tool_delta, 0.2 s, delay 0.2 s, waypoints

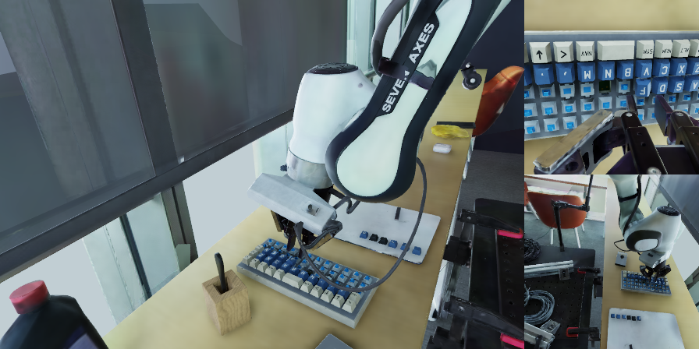R 33 388 505, -17 97 15, -78 -23 58, 24. Camera 450, -4 41 91, 100 9 0

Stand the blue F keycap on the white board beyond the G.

R506501501500502502501
